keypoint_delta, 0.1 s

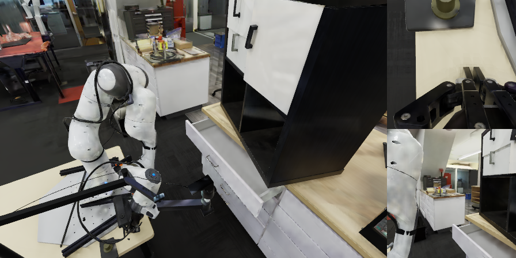R -306 903 391, -42 88 -22, -47 0 89, 9. Camera 919, 0 62 78, 100 1 0

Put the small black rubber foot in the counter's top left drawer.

R501498501496500508504500492
